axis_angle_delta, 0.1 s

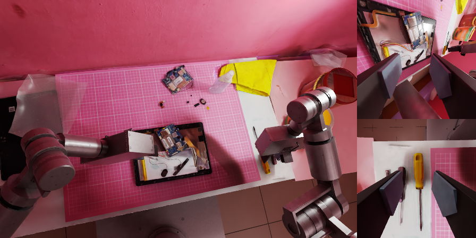R 309 -349 49, -38 0 -93, 1 100 0, 41. L 380 43 109, -9 -66 -75, -1 -75 66, 41. Camera 317 78 743, 21 -21 -95, -18 -97 17

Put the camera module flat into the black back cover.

right position: 0.1 0.0 1.3; rotation: 0.92 0.34 -0.17 0.2
left position: 0.0 0.0 0.0; rotation: -0.49 -0.77 -0.41 0.1; gripper: 4.1
